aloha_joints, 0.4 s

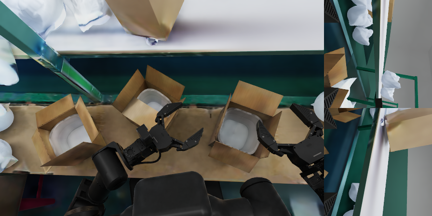R joints 34 -23 -116 -160 -118 75 11, 262 -336 409, 92 27 -28, 28 -96 -1, 108. L joints -4 24 -29 -153 43 50 1, 304 -127 335, 45 -89 -5, -88 -45 15, 108. Camera 150 -30 1043, 26 2 -96, -16 -99 -6
[-0.078, 0.411, -0.509, -2.678, 0.749, 0.875, 0.014, 1.00, 0.593, -0.396, -2.031, -2.785, -2.053, 1.308, 0.195, 1.00]

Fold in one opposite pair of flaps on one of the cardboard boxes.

[-0.110, 0.419, -0.613, -2.672, 0.709, 0.858, 0.041, 1.00, 0.593, -0.396, -2.031, -2.785, -2.053, 1.308, 0.195, 1.00]
